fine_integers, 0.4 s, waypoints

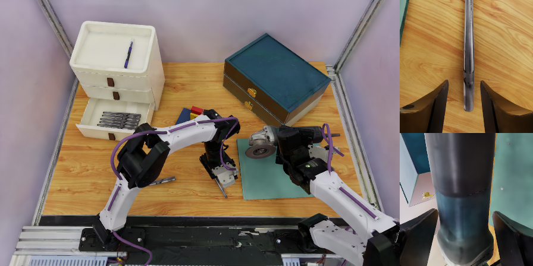R 307 -245 145, 78 -28 -57, -59 -1 -81, 71. L 231 -25 38, -38 -18 -91, -44 90 0, 37. Camera -158 15 971, 50 2 -86, 1 -100 -1
30705,-24498,14476,-16019,18385,-11185,7096,23078,-2537,3803,6090,-26435,1314,3681

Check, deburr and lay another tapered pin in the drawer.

31653,-24021,15924,-15230,18047,-11213,2957,22795,-2111,1492,6335,-26362,1084,3788
